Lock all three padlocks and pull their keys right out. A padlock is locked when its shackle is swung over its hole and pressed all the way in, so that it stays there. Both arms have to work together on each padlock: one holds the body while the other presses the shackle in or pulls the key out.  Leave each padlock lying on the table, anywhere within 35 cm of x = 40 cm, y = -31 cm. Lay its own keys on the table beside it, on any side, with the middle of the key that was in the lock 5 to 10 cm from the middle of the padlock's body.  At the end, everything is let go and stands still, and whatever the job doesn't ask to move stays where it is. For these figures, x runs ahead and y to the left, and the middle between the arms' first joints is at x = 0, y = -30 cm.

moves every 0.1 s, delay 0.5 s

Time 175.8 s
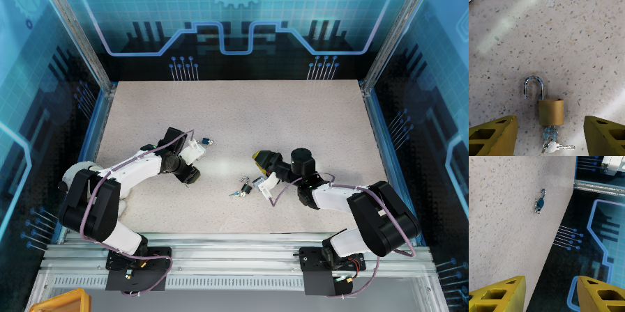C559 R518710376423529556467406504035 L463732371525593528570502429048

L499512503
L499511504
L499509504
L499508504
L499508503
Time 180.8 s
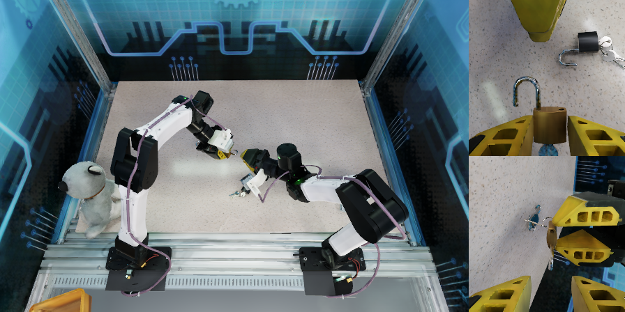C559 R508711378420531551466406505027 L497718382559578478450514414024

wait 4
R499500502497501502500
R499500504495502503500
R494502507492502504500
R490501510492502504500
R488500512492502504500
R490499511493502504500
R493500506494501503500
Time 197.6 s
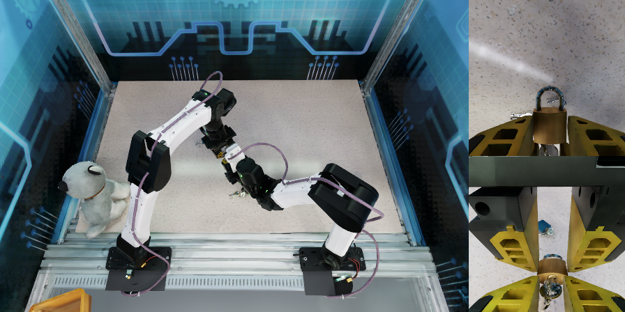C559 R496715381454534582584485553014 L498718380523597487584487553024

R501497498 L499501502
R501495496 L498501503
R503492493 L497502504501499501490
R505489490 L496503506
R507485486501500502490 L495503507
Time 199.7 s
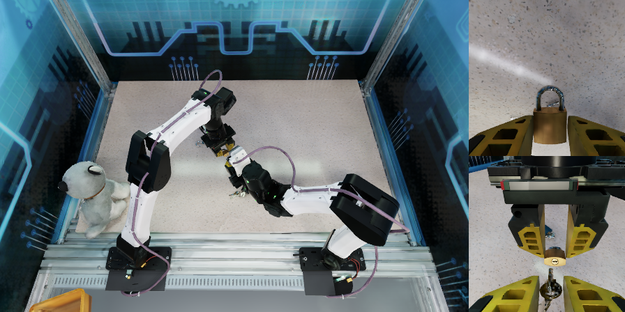C559 R499707374453531583583485553014 L497718382522597490584487553024

hold
hold
R499498500
R499498500
hold
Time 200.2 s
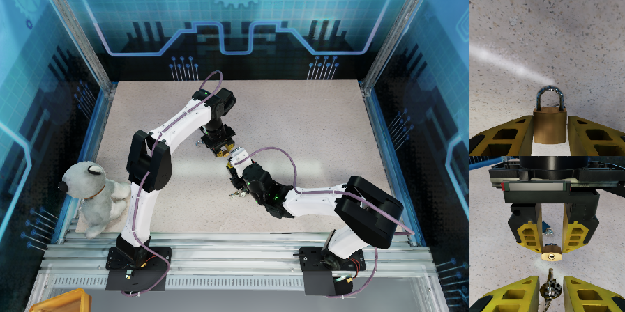C559 R501707373454532583584485552014 L497719382521597489584488553024

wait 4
R499506500498495499490 L494501500506507499490
R499512499495490498490 L487502501511514499490
R499523497492481497490 L477503503521525499490
R500532495490474496490 L471493509530533498490
R496539492489467497490 L470485516538539497490
R488542489490463499490 L472483522542542498490
R475545490491463500490 L473489524542544502490
R467544492493465501490 L473494524541544506490
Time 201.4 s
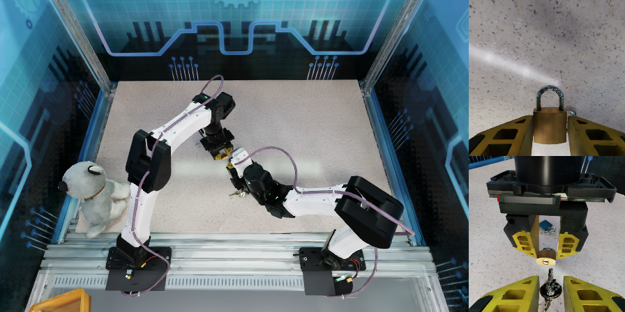C559 R501709373452533581583486555014 L494723379518598488588489546024

R457532499496471503490 L474507525536543509490
R451515510500478506490 L475517525532541512490
R455503514503484507490 L486522524521529510490
R465507509502488504490 L496522521512519507490
R475507505501491503490 L503513520508510503490
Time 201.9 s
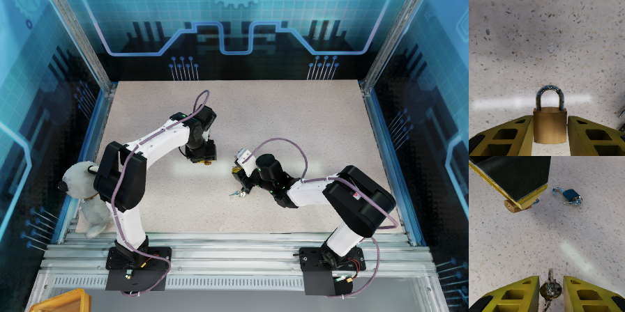C559 R502725373434548558563494577014 L479726378518598511598482497024

R479507502501492502490 L503511515506505501490
R484505500501493502490 L502502513506502499490
R487503500501494502490 L503496513507501498490
R490503499501494502490 L502496511506500499490
R490503499501494502490 L501497509505500499490
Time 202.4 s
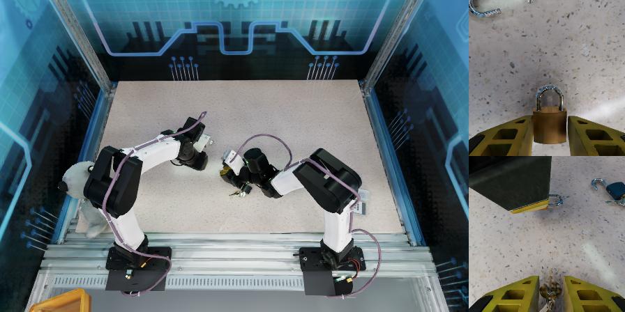C559 R489734376424549543549498587014 L470737381514596523591497458024

R490503499501494502490 L501497509505500499490
R491503499501494502490 L501497509505500499490
R492502499501495502490 L501497508504500499490
R495500499501497502490 L500498505503499499490
R497498500 L499499502
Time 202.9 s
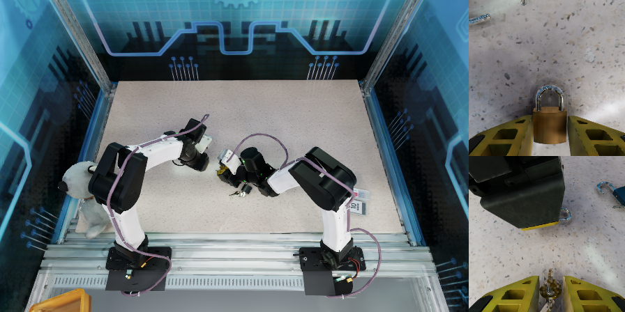C559 R487734377424549542548498588014 L470739382514596524589499455024

R498498501
L499501498
L499500498
hold
hold
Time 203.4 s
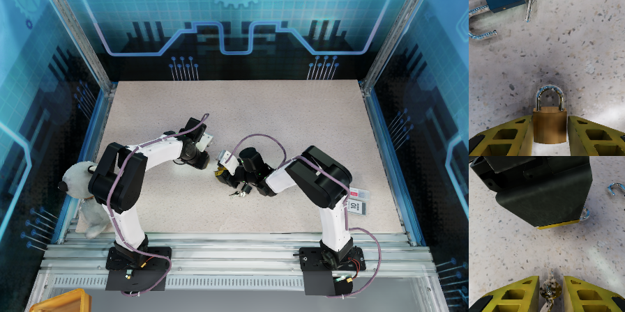C559 R485735376421548539543499590014 L471739385515595528589499454024

hold
hold
hold
R501501500500500499521 L500499500500500500525
R501501500500500499521 L500499499500500500525
R501501500500500499517 L500499499500500500521
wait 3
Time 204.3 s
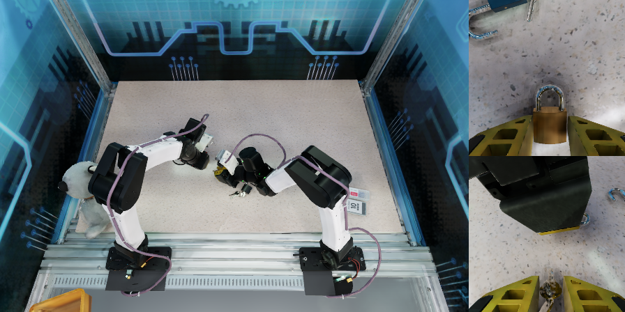C559 R484735376420546539543498590016 L470739384514595528589500455025

hold
hold
R509490496 L498486501
R518479493 L496474502
R530462486506499497500 L494458508499507502500
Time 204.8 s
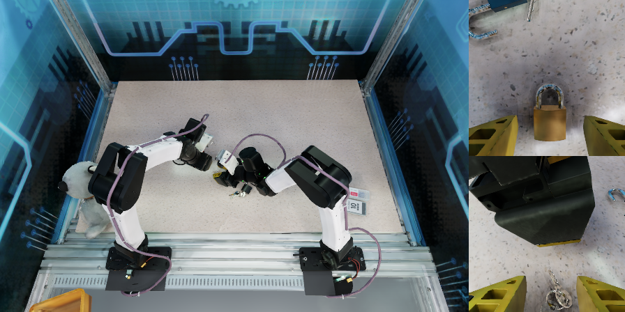C559 R484735376420546539543498590034 L470739384514595528589500455047

R539448479514496496500 L493447515499514504500
R538453479526493490500 L495455522498526507500
R533469480534491484500 L495472518495536510500
R526488482539491478500 L497493514491543512500
R524498483541492475500 L499511511487547513500
R520497485544492473500 L501519509486550512500
R519493489546492474500 L502517510487551510500
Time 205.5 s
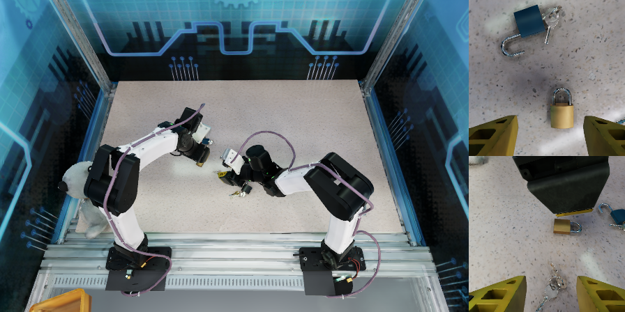C559 R490722372420543541540489591034 L468727390514594531587503451047

R518489492548493474500 L504514511489551508500
R517487493548494474500 L505514512489551506500
R516483494549494474500 L507519509488552505500
R516479495550495474500 L509524507487552504500
R516480498543497478500 L514532496487539503500
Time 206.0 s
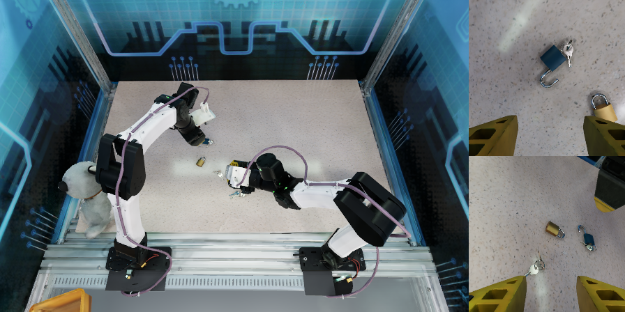C559 R496715366422540547521446581034 L465720402512596525560513421047

R515482500536499482500 L518537485487527501500
R513485503525502489500 L515531478488516499500
R511487504516503495500 L512522482489510498500
R509489503510504499500 L512520482490507498500
R509490502506504501500 L512519484490506498500
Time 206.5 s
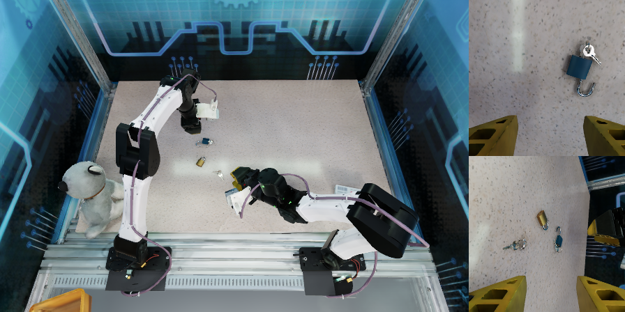C559 R500713360427537557482408536034 L466721417513598516502516401047

R508490501504503503500 L512519484490505498500
R508491501504503503500 L512519484490505498500
R506493501503503503500 L511516485491504498500
R504496502502502502500 L507510489494502498500
R502498501 L503502495497501499500
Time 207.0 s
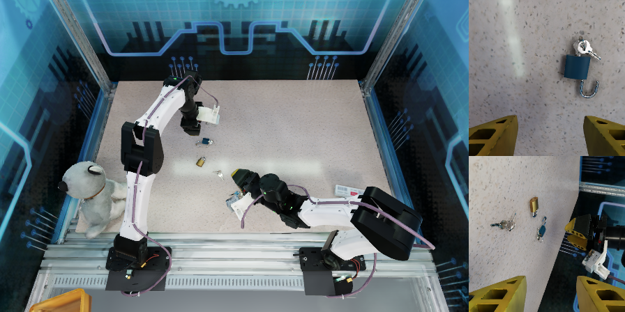C559 R501711360430534563467406513034 L466725417512599512488513402047

hold
L499498500
L499498502
L499498503
L499499503
